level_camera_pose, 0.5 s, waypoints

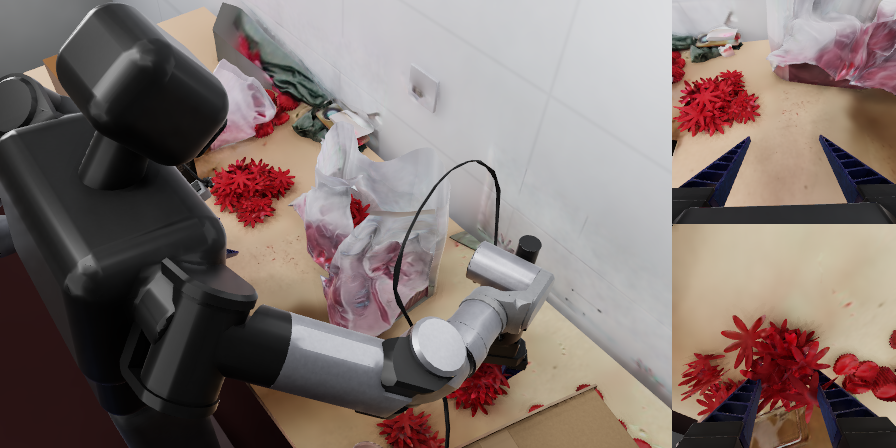R 269 1085 570, -1 100 0, 99 0 -14, 62. L -234 1044 877, 70 61 37, 47 -1 -88, 103. Camera 1141, 0 75 66, 100 0 0
R567771392499600500599500486062 L442761469570561537547499412103

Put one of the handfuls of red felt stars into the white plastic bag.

R563741396500600502599500489021 L449746494553579532557496418103
